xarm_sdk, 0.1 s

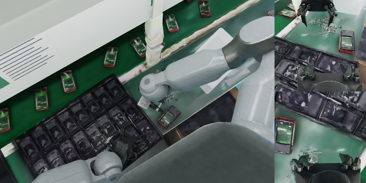R 373 -245 69, 17 -16 -97, 86 51 6, 86. L 263 -105 69, 32 -62 -71, -89 -46 0, 74. Camera 114 -9 1080, 29 -17 -94, -51 -86 0
right.set_servo_cartesian([373.3, -244.8, 69.0, 176.4, 13.0, 119.7])
right.set_gripper_position(819)
left.set_servo_cartesian([262.7, -104.8, 69.1, -179.7, -44.6, -63.1])
left.set_gripper_position(707)

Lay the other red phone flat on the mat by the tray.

right.set_servo_cartesian([406.1, -235.5, 66.1, 176.1, 16.2, 122.6])
right.set_gripper_position(821)
left.set_servo_cartesian([270.2, -77.2, 79.1, -180.0, -45.0, -60.3])
left.set_gripper_position(722)
